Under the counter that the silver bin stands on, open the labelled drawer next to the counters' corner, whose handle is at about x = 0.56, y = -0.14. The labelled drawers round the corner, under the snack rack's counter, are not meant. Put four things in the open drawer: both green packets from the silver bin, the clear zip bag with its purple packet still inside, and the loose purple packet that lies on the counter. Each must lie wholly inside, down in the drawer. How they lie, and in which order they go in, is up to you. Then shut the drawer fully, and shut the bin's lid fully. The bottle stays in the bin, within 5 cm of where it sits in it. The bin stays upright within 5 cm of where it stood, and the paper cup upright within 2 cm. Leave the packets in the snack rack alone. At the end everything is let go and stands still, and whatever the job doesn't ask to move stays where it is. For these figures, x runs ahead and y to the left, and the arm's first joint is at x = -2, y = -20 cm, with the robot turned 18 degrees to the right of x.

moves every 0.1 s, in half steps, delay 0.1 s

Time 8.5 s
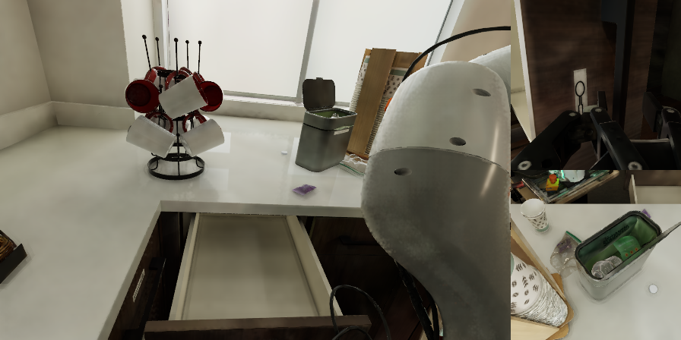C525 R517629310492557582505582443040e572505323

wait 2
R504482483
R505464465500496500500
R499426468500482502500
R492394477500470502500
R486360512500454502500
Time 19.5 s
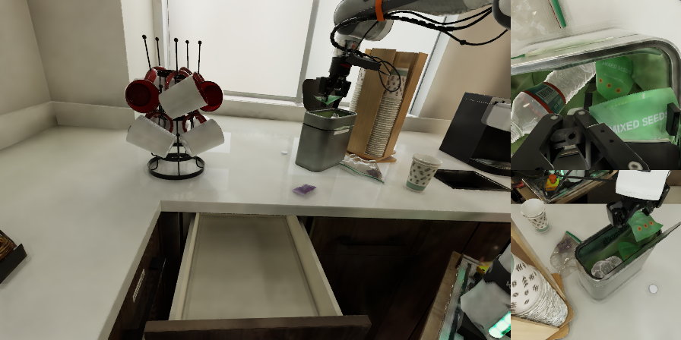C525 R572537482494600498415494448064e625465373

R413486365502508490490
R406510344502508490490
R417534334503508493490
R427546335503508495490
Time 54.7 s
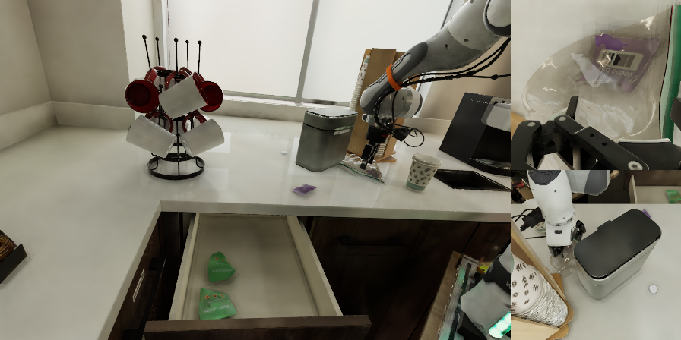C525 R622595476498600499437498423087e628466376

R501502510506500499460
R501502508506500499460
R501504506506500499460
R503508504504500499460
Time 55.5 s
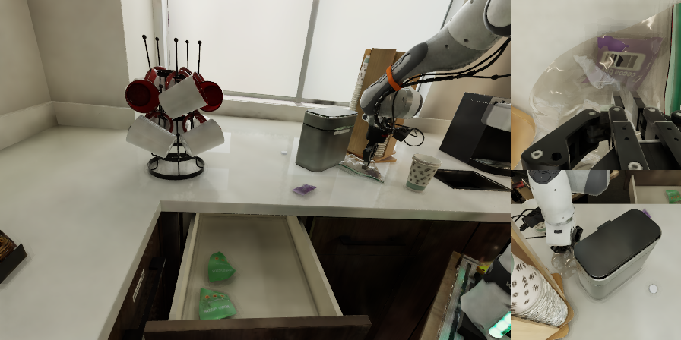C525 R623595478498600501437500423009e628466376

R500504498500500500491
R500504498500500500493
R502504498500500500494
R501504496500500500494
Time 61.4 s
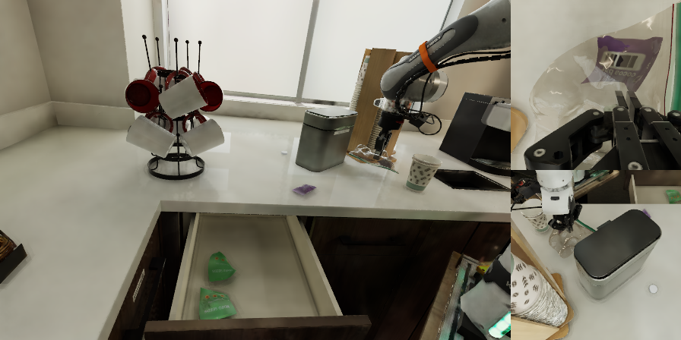C525 R622579464498600501438500422008e641456359

R385506394502482502493
R363504371502480502493
R356502360505478503493
R355500358507478505493
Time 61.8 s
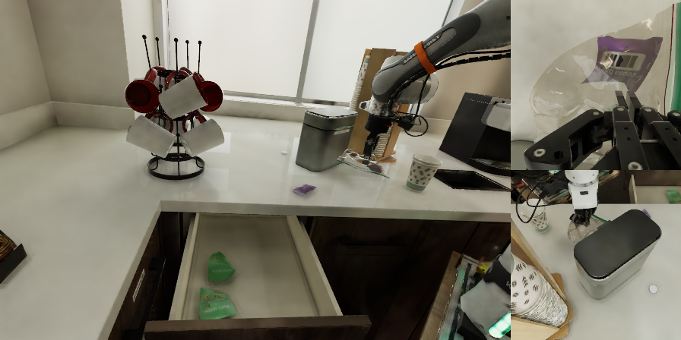C525 R604581450500600498446499416008e641455355

R358502359507478507493
R362504361507478507493
R365504365507478507493
R365506367507478505493
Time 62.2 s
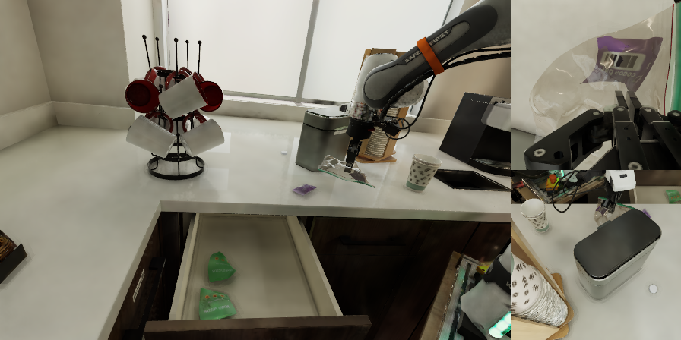C525 R581582430500600499457499410008e641454349

R365506368507478505493
R363506369505478505493
R363508371505480505493
R367516368503480506493
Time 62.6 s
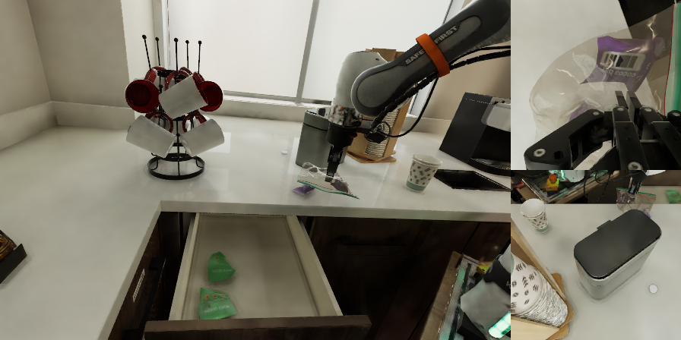C525 R560582410500600500469500405008e638454346

R367522366503478506493
R374532361501476506493
R379540354501476504493
R394550346499476504493
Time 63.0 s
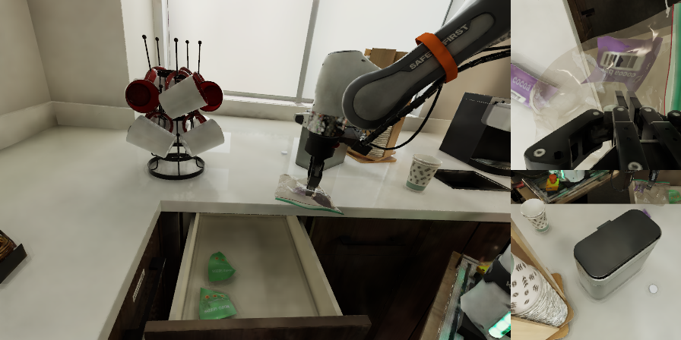C525 R542585389499600502482501402008e632454344

R405558340499474504493
R425574339499474504493
R440586339499474504493
R455606359499478504493
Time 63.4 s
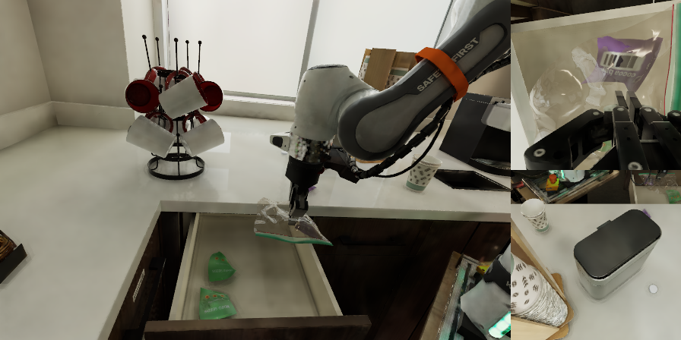C525 R530594364499600501497501400008e622457343

R466620380499480504493
R477634414501484504493
R485642438501488504493
R490646463501494504493
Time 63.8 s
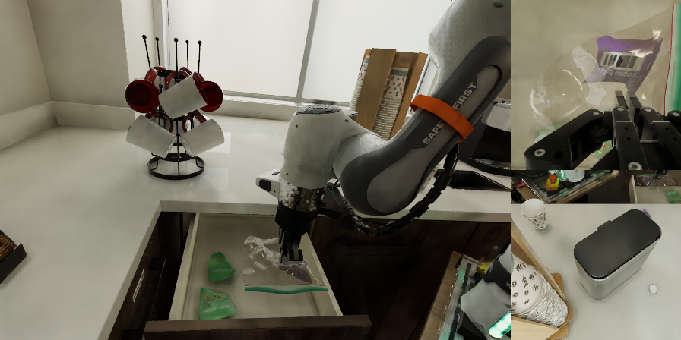C525 R527612347499600500507500400008e609463343

R491646477
R491626491
R490604498
R488564500
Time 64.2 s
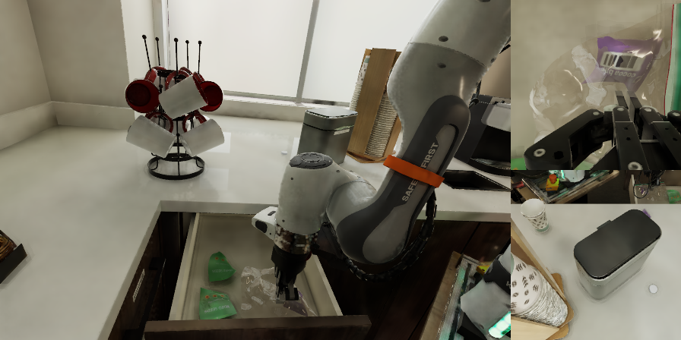C525 R528631344499600499508499400008e596472345

R488532500
R488508500501500506540
R490498499503500506540
R494500499503500504540
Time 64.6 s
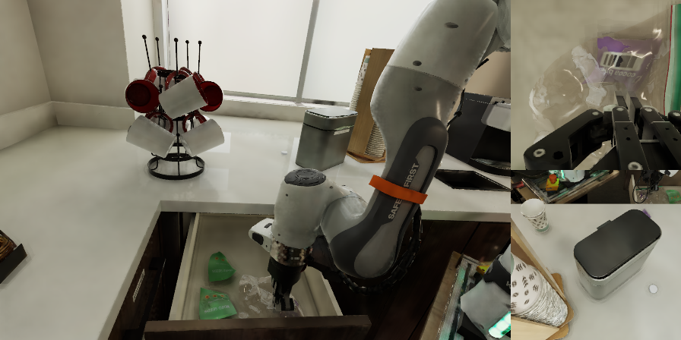C525 R527635344499600499508499400018e591476345

R496500499503500504535
R498500498501500504526
R500500498500500502516
R502500500500500502506
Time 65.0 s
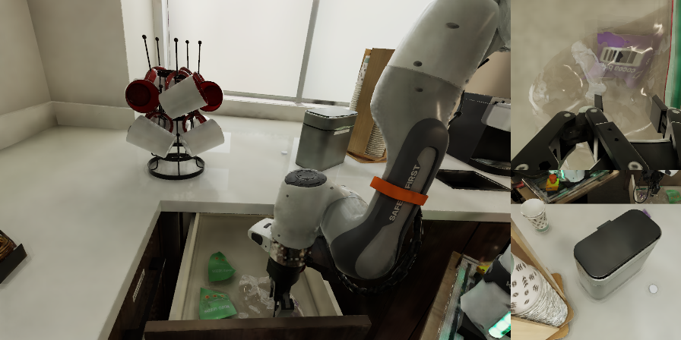C525 R526635344498600500508500400054e591476345

R504500501
R504500501
R506500499
R506498499
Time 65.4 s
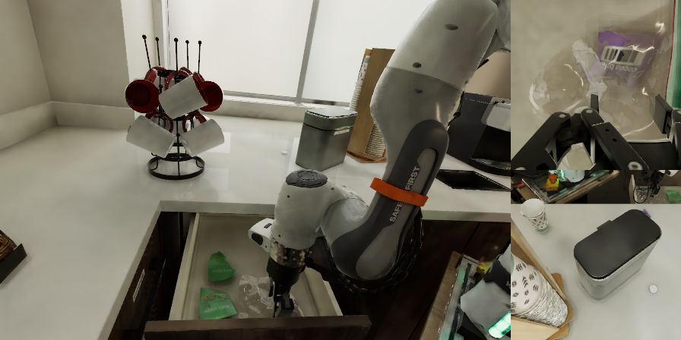C525 R526635344497600500508500400054e591476345

R504498499
hold
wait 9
R502468500
R502440500
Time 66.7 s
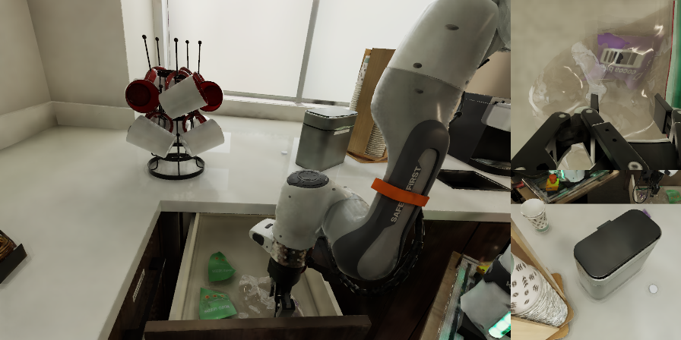C525 R526635344497600500508500400054e592474345

R505394509
R513358516499496496500
R527334545499492496500
R539324569497488494500
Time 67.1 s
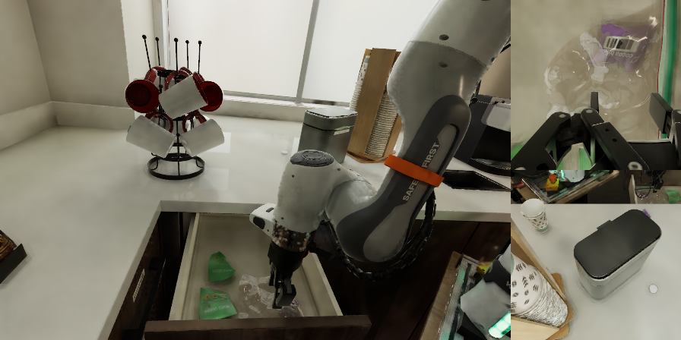C525 R524620347495600501509502400054e602467344

R554340601497482494505
R563358622497478494505
R566380634495474495507
R567396638495472495500
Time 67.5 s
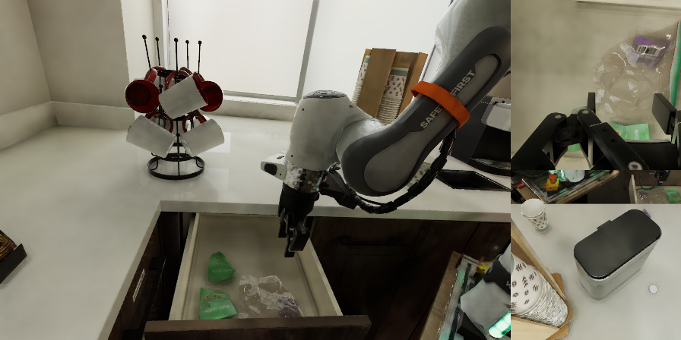C525 R531597365497600503517503401059e621457344

R563404640493470497505
R559408639493470497500
R553406640493470497505
R545404639491470497500
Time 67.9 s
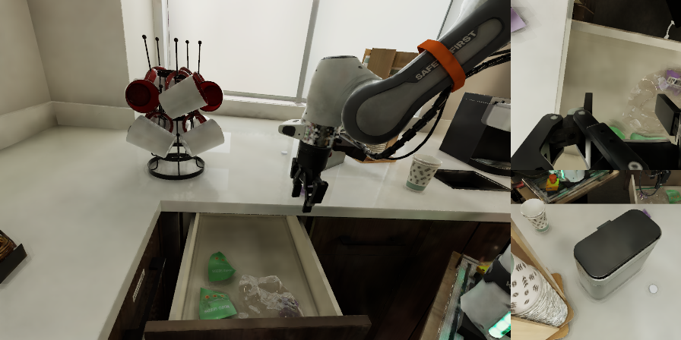C525 R541583389498600503529504404064e632454344

R541402641491470497505
R537402642491470497500
R533418637491470497505
R527434629492472499500
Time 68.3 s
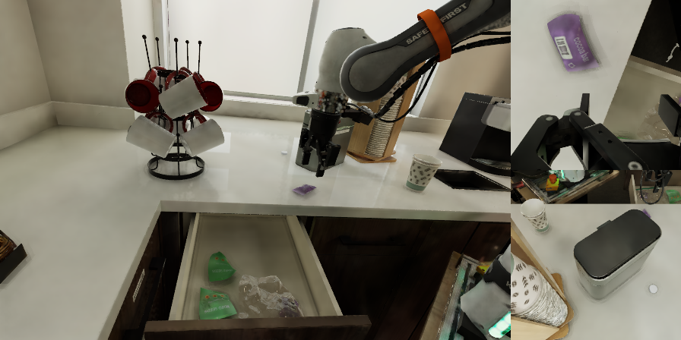C525 R549569412499600503540503409070e637453345

R517484599492476499500
R505528572491480497500
R491562538491486497500
R481578519492490499500
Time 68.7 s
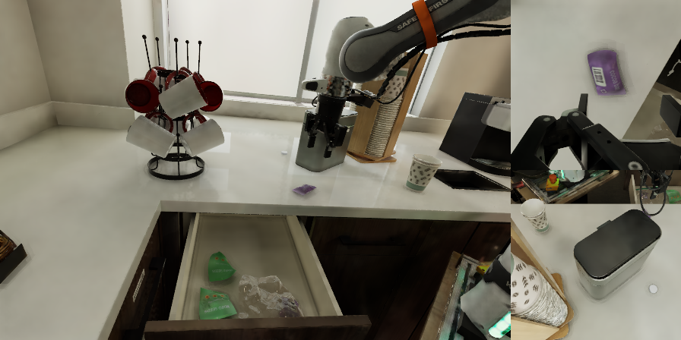C525 R555567424500600503547503412072e637454347

R473560512492492501500
R475538510494492503500
R477518508495494505500
R477504508495494505500
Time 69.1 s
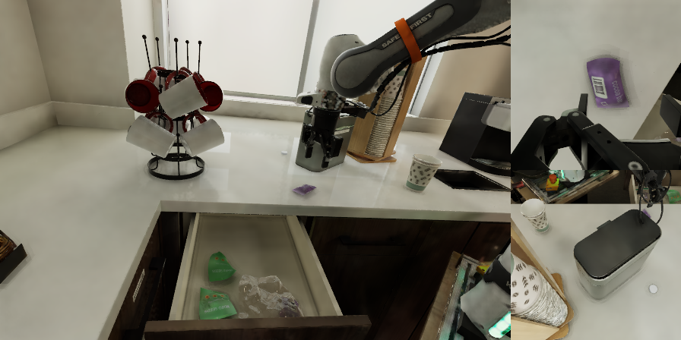C525 R555574425502600502549501413072e632455351

R479502507495496505500
R479502507495496505500
R483504507497496505500
R487506506
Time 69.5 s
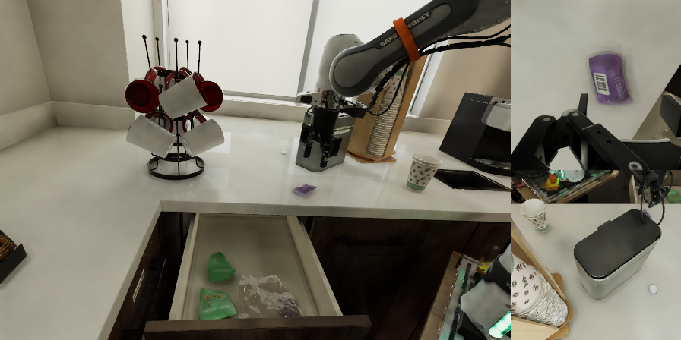C525 R553574425499600500550501413072e632455351

R492506503
R494504501
hold
hold
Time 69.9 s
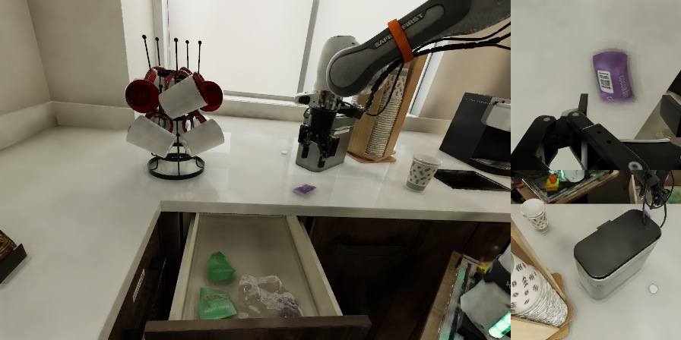C525 R552575426499600500550500414072e631456352

hold
hold
R504498499
R504498499
R502498498
R502498498
R502498498
R502498498
R502498498
R502498498
R502498498
R502498498
hold
hold
R504500497
R504500497
R504502497
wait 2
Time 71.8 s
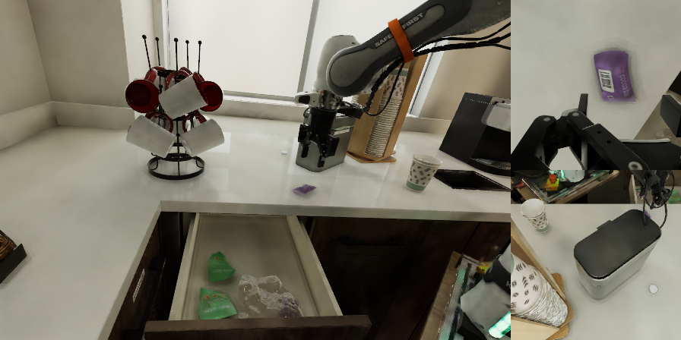C525 R552575426499600500550500414072e631456352

hold
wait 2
R498524498500486500500
R495550495500472500500
R493580493500462500500
